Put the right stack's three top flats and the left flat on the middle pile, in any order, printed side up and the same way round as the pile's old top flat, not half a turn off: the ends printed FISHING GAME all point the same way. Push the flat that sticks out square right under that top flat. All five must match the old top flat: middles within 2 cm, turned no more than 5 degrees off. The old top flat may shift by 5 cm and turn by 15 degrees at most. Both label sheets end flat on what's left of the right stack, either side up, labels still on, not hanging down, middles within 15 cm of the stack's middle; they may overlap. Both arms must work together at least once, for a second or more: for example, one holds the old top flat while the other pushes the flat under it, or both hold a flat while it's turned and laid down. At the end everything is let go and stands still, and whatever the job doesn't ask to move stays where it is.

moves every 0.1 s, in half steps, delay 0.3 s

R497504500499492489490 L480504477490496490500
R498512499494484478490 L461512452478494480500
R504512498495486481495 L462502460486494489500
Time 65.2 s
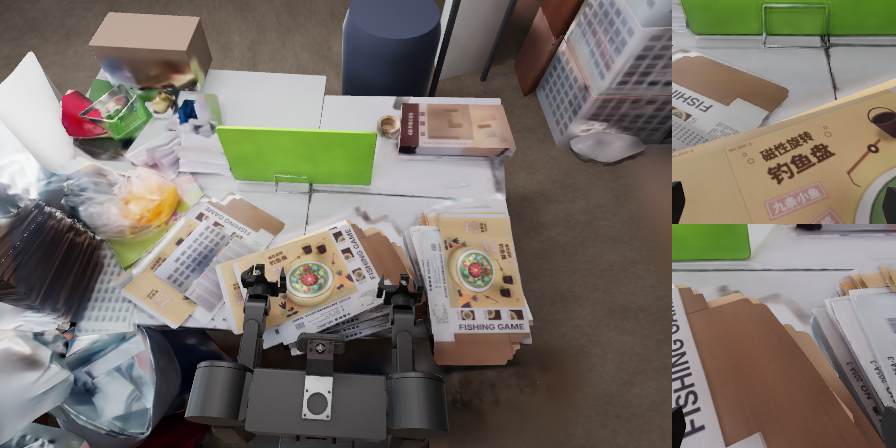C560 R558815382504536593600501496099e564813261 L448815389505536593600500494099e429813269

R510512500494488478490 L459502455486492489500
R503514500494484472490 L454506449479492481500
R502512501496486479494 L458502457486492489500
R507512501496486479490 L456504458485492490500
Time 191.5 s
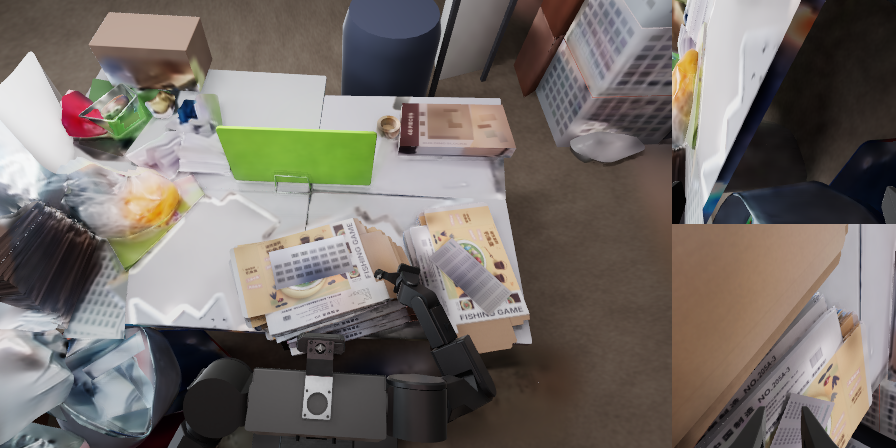C560 R565819391510567573520427565018e605790293 L407844305486541590540585467098e394768215

R424510522499486504500
R420512521499484504500
R419512523500484503500
R423512521500486503500
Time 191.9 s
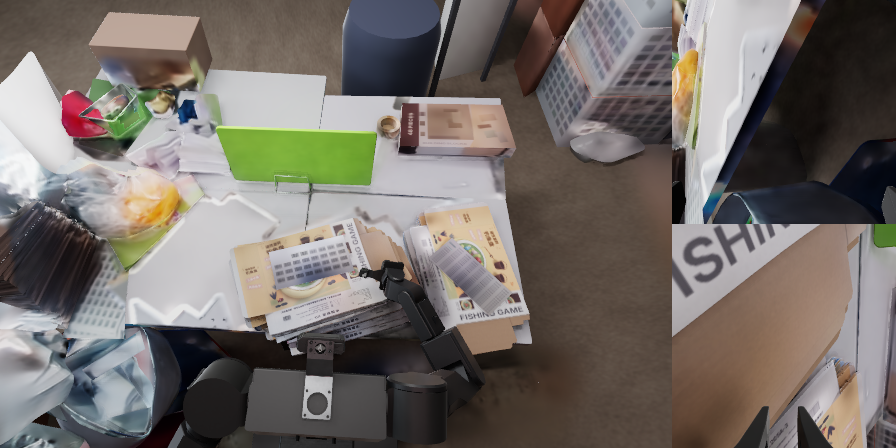C560 R549820395499568574514427567014e599792301 L407844305486541590540585467098e394768215

R422512522499484504495
R420512521498484503495
R424512522499486502500
R420510521499484504500
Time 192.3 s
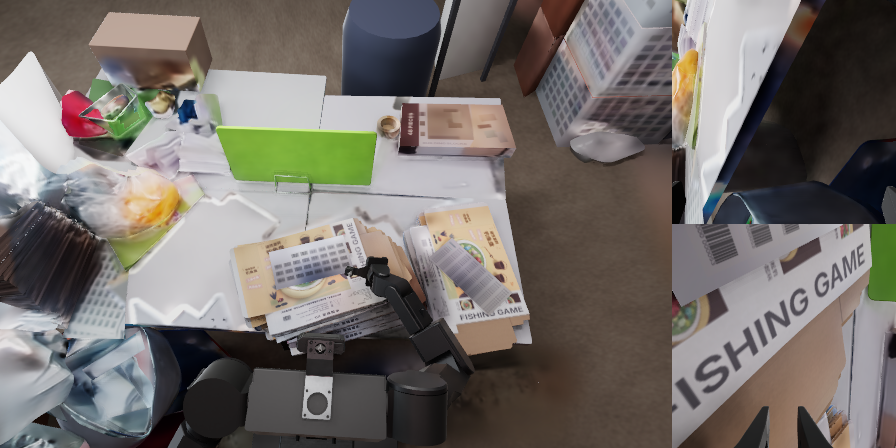C560 R535821399488567574507427567013e592793308 L407844305486541590540585467098e394768215

R420512518499484504500
R424510522500486503500
R420512521499486502500
R420512521499484502500
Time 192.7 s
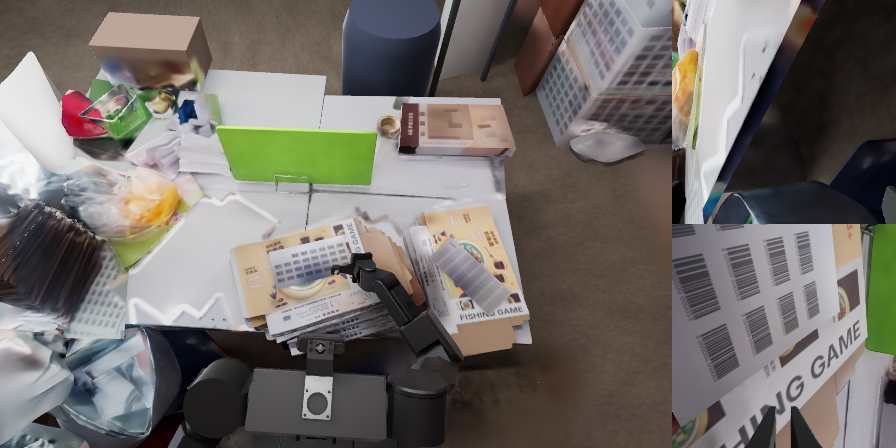C560 R520822403478566572501427568007e586792315 L407844305486541590540585467098e394768215

R420510521499484504500
R423510521499486502500
R423514521499486502500
R422512518500484503500
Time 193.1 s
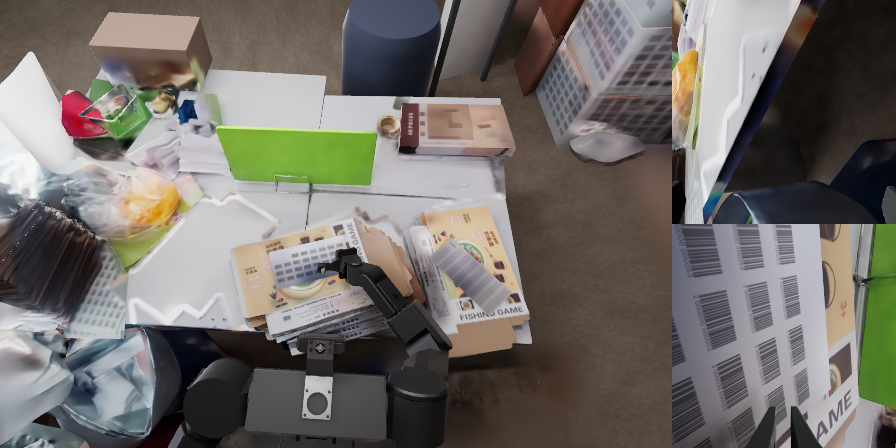C560 R506822407469565569495426567007e578791323 L407844305486541590540585467098e394768215

R443528511499488502493
R461544505498494499493
R480548497
R486540492
